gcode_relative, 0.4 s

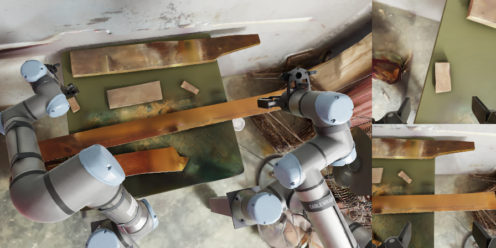R 371 -358 416, 44 0 -90, 1 -100 0, 88. L 614 414 102, 3 -1 -100, 27 -96 2, 88. Camera 120 86 1239, 25 -15 -96, -20 -97 10

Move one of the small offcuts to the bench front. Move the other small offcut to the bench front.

T2 G91 G1 X1.0 Y-1.7 Z-6.3 A0.0 B0.2 C0.1 S87.6
